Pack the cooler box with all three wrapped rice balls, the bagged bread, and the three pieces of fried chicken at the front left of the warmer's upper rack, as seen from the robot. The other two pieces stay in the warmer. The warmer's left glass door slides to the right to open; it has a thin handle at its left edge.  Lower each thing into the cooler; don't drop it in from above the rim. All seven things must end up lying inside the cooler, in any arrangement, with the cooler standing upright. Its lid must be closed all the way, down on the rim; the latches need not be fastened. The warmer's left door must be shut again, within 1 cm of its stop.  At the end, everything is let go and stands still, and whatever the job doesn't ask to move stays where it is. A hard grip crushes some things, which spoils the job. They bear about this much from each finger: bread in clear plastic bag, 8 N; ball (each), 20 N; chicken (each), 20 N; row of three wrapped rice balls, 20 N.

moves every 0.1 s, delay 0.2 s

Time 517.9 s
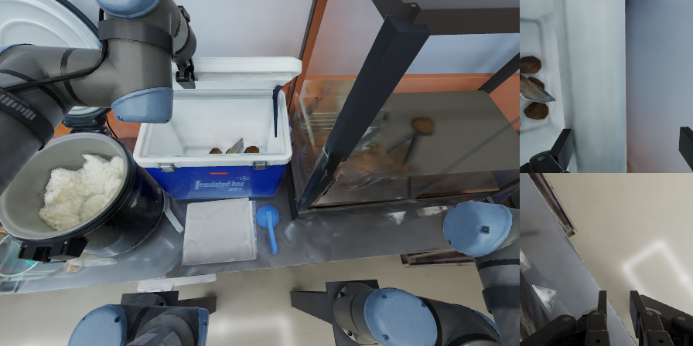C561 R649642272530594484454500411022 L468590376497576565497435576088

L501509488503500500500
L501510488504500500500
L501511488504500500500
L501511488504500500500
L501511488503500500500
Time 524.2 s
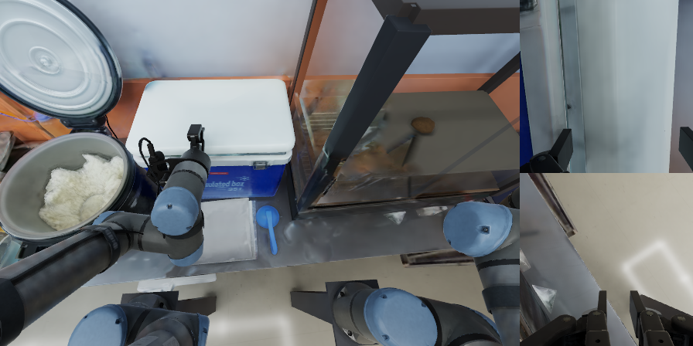C561 R649642272530594484454500411022 L470634346496550586498414550088

L501499486
L501497486
L500496486
L501494484
L501494485
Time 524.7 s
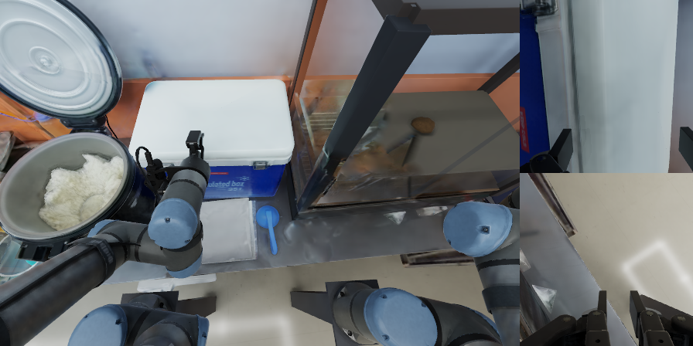C561 R649642272530594484454500411022 L470632339496550586498414550088

L501494485
L500495488
L500495488
L501494487
L501492485
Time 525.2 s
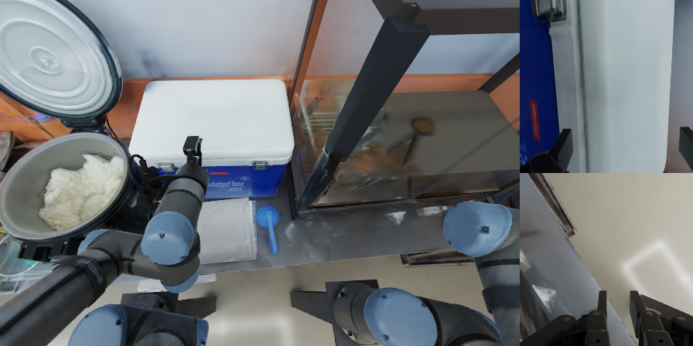C561 R649642272530594484454500411022 L470630334496550586498414550088

L501492485
L501492486
L501492486
L501492486
L500492486
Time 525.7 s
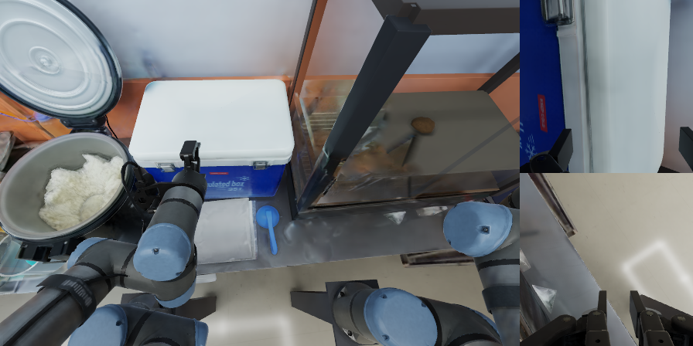C561 R649642272530594484454500411022 L470626327496550586498414550088

L500495491
L500498496
hold
hold
R500500500500500500540
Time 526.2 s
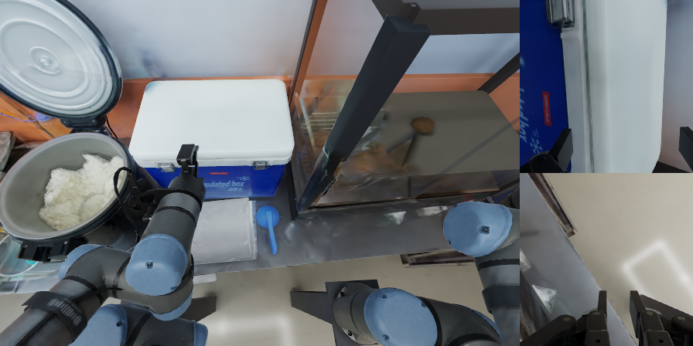C561 R649642272530594484454500411022 L470623324496550586498413550088

R500500500500500500540
R500500500500500500540
R500500500500500500540
R500500500500500500537
R500500500500500500524
